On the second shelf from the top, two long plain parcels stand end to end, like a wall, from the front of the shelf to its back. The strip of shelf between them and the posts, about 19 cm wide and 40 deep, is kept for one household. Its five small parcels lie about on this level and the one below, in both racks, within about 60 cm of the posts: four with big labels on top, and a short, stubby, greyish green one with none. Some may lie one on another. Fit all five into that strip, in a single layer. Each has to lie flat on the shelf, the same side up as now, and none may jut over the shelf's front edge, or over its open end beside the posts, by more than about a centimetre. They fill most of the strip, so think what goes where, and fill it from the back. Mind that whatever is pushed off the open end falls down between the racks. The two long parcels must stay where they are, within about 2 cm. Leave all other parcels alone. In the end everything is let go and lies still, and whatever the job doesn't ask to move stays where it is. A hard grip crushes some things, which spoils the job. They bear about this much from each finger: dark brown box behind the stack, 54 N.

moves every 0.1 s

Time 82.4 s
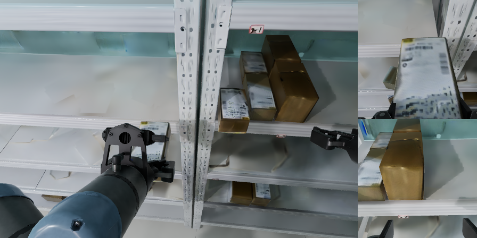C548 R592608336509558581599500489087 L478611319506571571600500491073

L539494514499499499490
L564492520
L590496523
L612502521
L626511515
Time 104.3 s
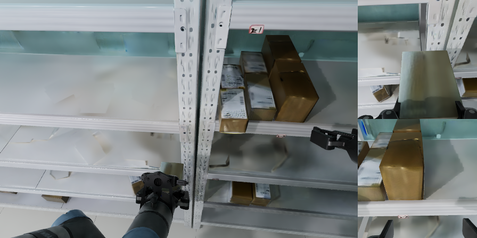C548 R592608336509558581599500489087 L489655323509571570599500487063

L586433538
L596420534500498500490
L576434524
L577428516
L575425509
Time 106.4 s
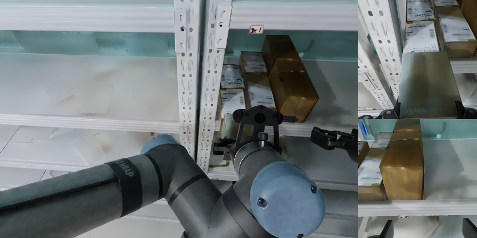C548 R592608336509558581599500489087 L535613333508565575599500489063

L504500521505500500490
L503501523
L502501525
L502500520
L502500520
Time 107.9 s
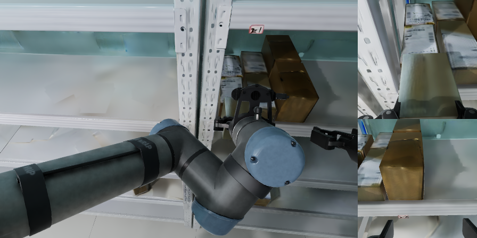C548 R592608336509558581599500489087 L537615352508563577599500489063

L502505522
L502505522
L502505523
L502505522
L502505520
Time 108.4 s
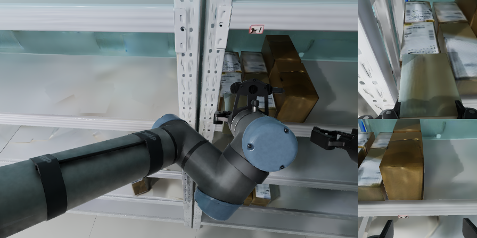C548 R592608336509558581599500489087 L538616359508563577599500489063

L502505519
L501505515
L501505512
L500504508501500500514
L500503505501500500513
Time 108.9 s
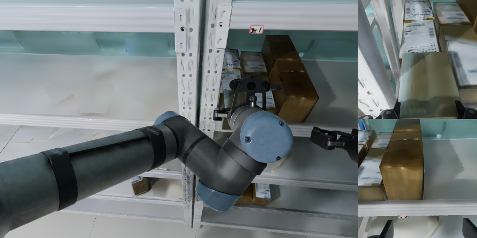C548 R592608336509558581599500489087 L538618363508563578599500489063

L500502502500500500513
L500501501500500500513
L500500499500500500512
L500499498
L499501493
L499504487
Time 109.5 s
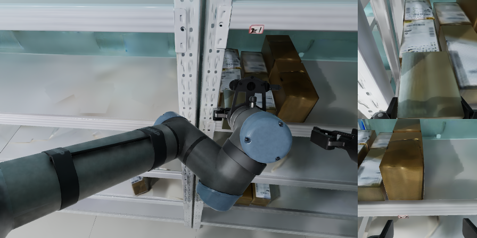C548 R592608336509558581599500489087 L538618363508563578599501489076

L498505482
L498505479
L498506477
L498507476
L498505481
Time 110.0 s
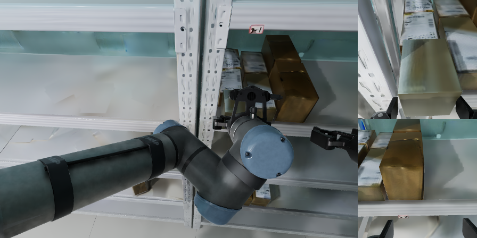C548 R592608336509558581599500489087 L538621357508563578599501489076

L499505482
L500506481
L500505484
L501504489500499499469
L501503494500499499469
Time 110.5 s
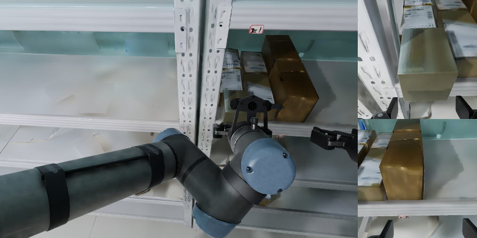C548 R592608336509558581599500489087 L537623352508563578599500489076

L501502501500499499469
L501501506
L501501509500500500481
L501500512
L502499516
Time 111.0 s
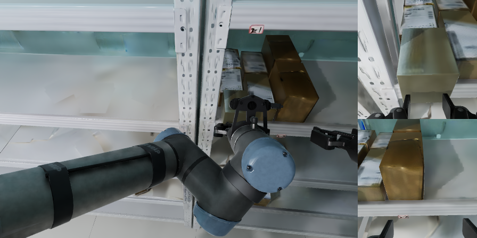C548 R592608336509558581599500489087 L538623354508563578599500490045

L502499519
L502499522
L503499523
L503499524
L503499524
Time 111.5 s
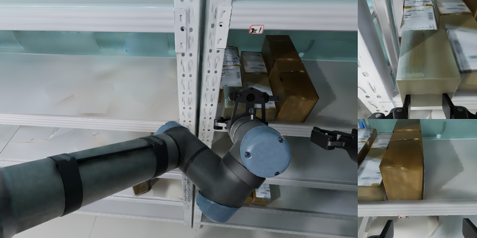C548 R592608336509558581599500489087 L538623360508563578599500490045

L502499521
L502499517
L501499513
L501496504
L500492497
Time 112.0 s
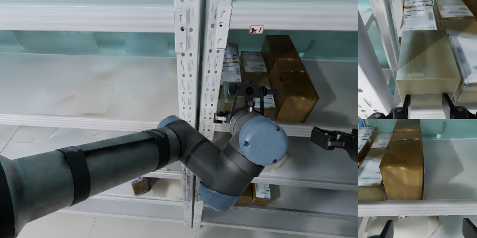C548 R592608336509558581599500489087 L539623365508563578599500490045

L499489490500500500540
L499486485500500500540
L498483482500500500540
L498483480500500500540
L498483480500500500530
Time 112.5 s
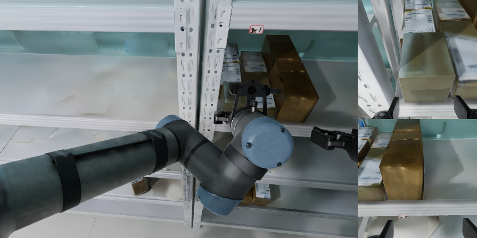C548 R592608336509558581599500489087 L538619361508563578599500490079

L499487485500500500514
L499491489
L499494493
L499496496
L500497498
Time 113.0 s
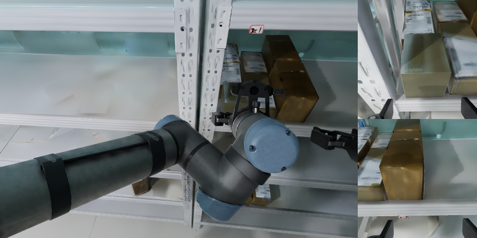C548 R592608336509558581599500489087 L538617358508563578599500490087

L500498498
hold
hold
hold
hold
